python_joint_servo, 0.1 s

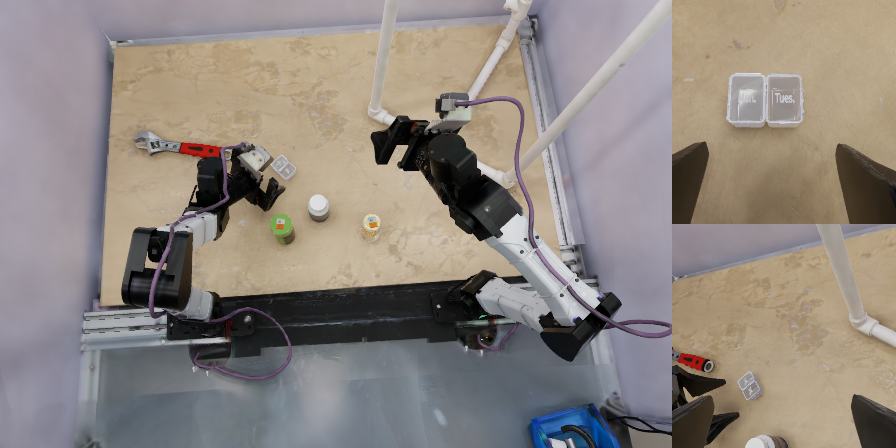R joints 38 61 68 -28 17 34, 293 -119 328, 89 31 -35, 14 -89 -43, 87. L joints -10 89 28 29 34 19, 335 156 52, 58 -68 -45, -75 -66 3, 83. Camera -123 19 1215, 27 -1 -96, -6 -100 -1
right.servo_j([0.658, 1.062, 1.189, -0.490, 0.302, 0.590])
right.gripper.move(0.087)
left.servo_j([-0.177, 1.560, 0.486, 0.512, 0.602, 0.325])
left.gripper.move(0.083)

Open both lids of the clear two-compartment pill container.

left.servo_j([-0.228, 1.719, 0.539, 0.640, 0.549, 0.290])
left.gripper.move(0.082)
